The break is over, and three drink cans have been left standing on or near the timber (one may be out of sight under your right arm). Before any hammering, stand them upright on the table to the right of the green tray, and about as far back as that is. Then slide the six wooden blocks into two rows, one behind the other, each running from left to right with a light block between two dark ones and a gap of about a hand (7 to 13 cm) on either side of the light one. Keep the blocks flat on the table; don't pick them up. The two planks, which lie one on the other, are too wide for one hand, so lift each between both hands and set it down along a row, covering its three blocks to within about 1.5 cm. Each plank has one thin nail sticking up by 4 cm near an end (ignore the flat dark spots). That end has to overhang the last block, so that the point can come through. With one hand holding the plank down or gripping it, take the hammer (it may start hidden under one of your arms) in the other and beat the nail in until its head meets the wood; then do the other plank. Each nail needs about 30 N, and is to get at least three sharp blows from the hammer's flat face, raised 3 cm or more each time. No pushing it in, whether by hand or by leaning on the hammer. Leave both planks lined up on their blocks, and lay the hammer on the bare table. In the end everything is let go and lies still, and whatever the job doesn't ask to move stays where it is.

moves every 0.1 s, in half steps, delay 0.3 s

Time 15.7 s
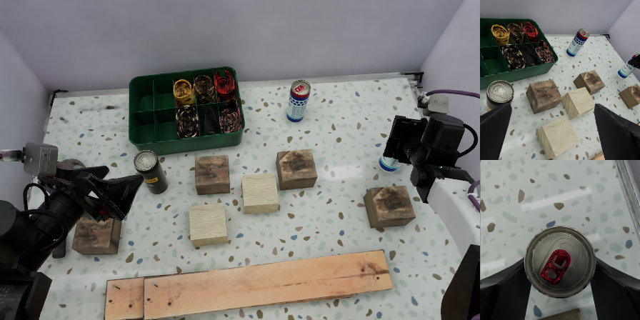C562 R598689364515555582598500481053 L447640320544511589584460463086

R500422504517500497490
R503420505517500497490
R502422508517500497490
R502432508517500497490
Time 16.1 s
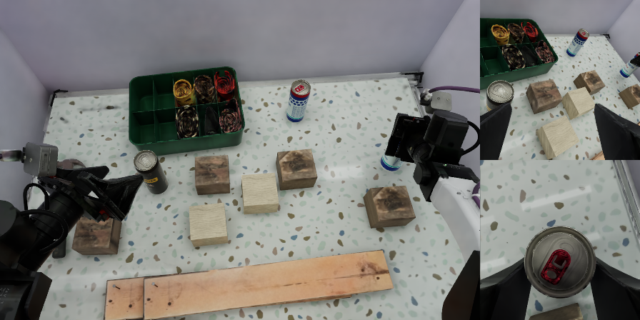C562 R598688363515556581598500481053 L447640320544511589584460463086

R501460506511500498490
R501494502
R499514503
R500516504
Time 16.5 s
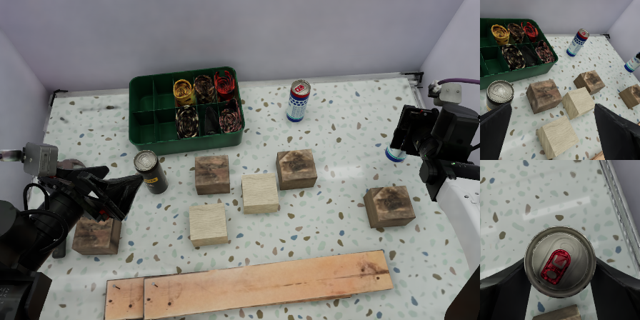C562 R598677364516550585598500482053 L447640320544511589584460463086

R500516504
R502516503
R499516503
R499514503
R499514503
R501512502
R501508502
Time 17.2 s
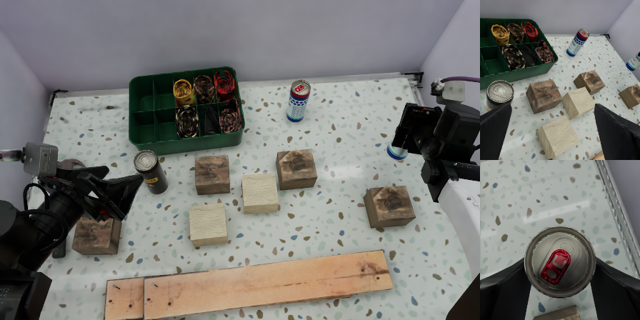C562 R598676364516549586598500482053 L447640320544511589584460463086

hold
hold
hold
hold
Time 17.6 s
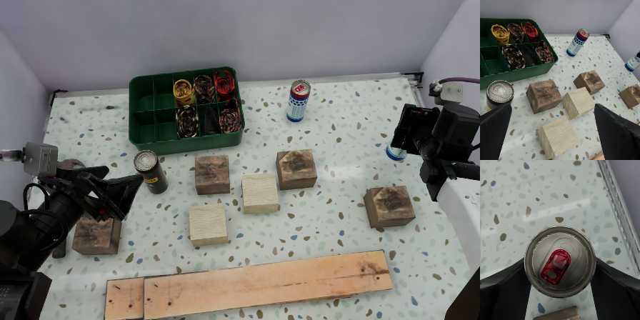C562 R598677364516550585598500482053 L447640320544511589584460463086

hold
R475508524498496501490
R449516552497492499490
R424522585496486500490
R401520605497480499490
R396518611496478500490
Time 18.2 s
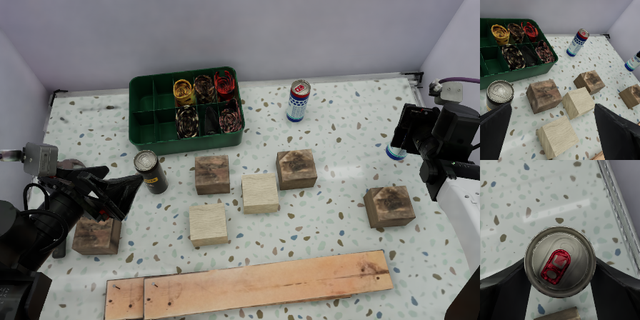C562 R598678365515550585598500482053 L447640320544511589584460463086

R399520605496478500490
R404518606496480500490
R409520606497482499490
R424520592502486499490
